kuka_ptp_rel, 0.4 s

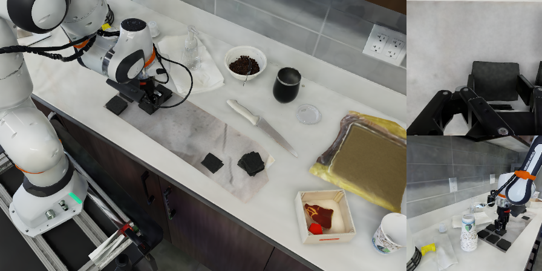R joints -3 7 11 -157 -6 164 5, 389 72 21, 0 0 -100, -16 99 0, 54. Camera -50 -661 1043, 39 41 -82, 72 -69 0

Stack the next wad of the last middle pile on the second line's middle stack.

PTP_REL {A1 0.04, A2 0.16, A3 0.07, A4 0.09, A5 -0.19, A6 0.04, A7 0.39}
GRIP(66.1)
